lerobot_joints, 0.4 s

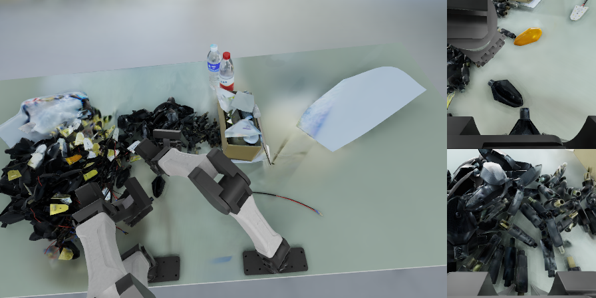R joints 50 128 91 -23 41 48, 390 123 15, 74 -14 -65, -17 -98 2, 21. L joints 32 52 31 -52 42 87, 190 225 68, 55 -45 -71, -79 -54 -27, 46. Camera -97 -44 844, 53 -2 -85, -6 -100 -2
{"right_j1.pos": 49.7, "right_j2.pos": 127.8, "right_j3.pos": 91.0, "right_j4.pos": -23.4, "right_j5.pos": 41.4, "right_j6.pos": 47.5, "right_grip.pos": 28, "left_j1.pos": 32.4, "left_j2.pos": 51.8, "left_j3.pos": 30.6, "left_j4.pos": -51.6, "left_j5.pos": 42.0, "left_j6.pos": 87.3, "left_grip.pos": 62}

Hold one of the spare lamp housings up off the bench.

{"right_j1.pos": 48.0, "right_j2.pos": 128.3, "right_j3.pos": 91.7, "right_j4.pos": -22.4, "right_j5.pos": 40.4, "right_j6.pos": 45.8, "right_grip.pos": 30, "left_j1.pos": 32.4, "left_j2.pos": 51.8, "left_j3.pos": 30.6, "left_j4.pos": -51.6, "left_j5.pos": 42.0, "left_j6.pos": 87.3, "left_grip.pos": 43}
